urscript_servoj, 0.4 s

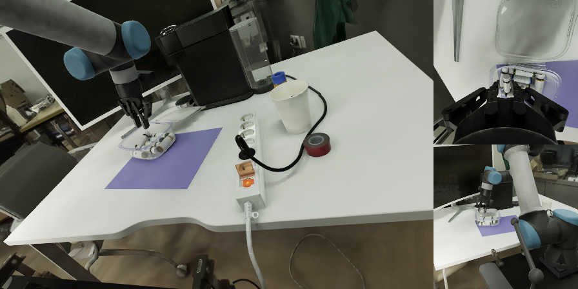R joints -186 -53 89 -122 -75 7, 671 134 89, -4 27 -96, -23 -94 -25, 29. Camera 40 -443 361, 76 42 -50, 24 -89 -39
servoj([-3.2384, -0.9282, 1.5595, -2.1359, -1.3070, 0.1251])
rq_move(169)

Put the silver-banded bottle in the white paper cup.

servoj([-3.2284, -0.8962, 1.5061, -2.0708, -1.3282, 0.1123])
